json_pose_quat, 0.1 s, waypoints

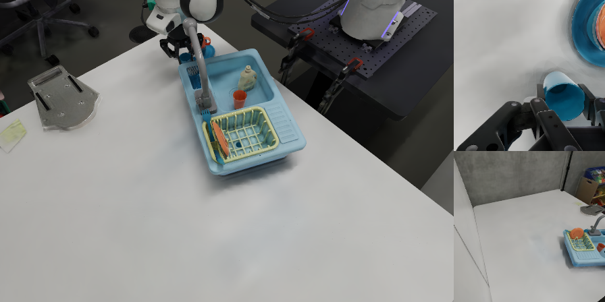R 460 -356 44, -5 -1 -100, -85 52 3, 40. Camera 818 228 657, -32 -33 -89, -73 68 1
{"arm": {"position": [0.460, -0.356, 0.044], "rotation": [0.023, 0.491, -0.871, -0.007], "gripper": 0.040}}

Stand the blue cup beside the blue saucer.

{"arm": {"position": [0.468, -0.359, 0.040], "rotation": [0.001, 0.494, -0.870, 0.000], "gripper": 0.020}}
